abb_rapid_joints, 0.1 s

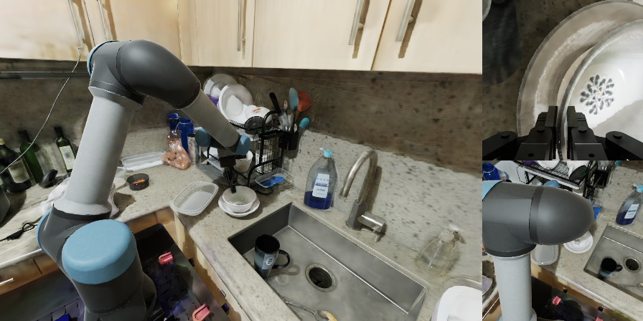R joints -164 -61 102 -118 -111 33, 517 192 68, -10 -41 -91, -24 -87 42, 6. Camera 3 -397 579, 63 66 -42, 73 -68 3
MoveAbsJ [-164.1,-60.9,101.7,-117.8,-111.5,33.2], vmax, fine, tool0;
g_MoveTo 6.5;

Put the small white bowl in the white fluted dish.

MoveAbsJ [-164.1,-60.4,101.3,-117.2,-111.3,33.1], vmax, fine, tool0;
g_MoveTo 20.4;
